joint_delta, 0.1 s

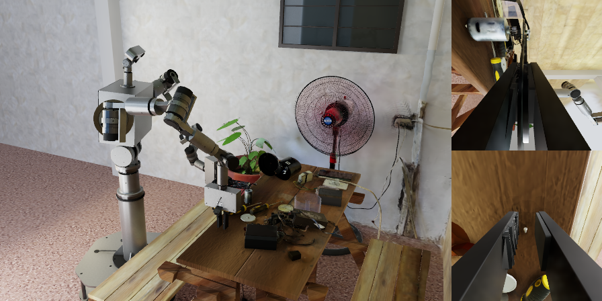R joints 5 41 -31 -74 113 50 149, 446 -404 30, 0 0 -100, -92 38 0, 18. L joints 41 98 -19 -67 -111 -41 -22, 434 -114 95, 67 -74 0, 0 0 100, 6. Camera 617 -1835 875, -10 93 -34, 99 11 0

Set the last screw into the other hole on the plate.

R501505498501496501505495 L500500500500500500500494
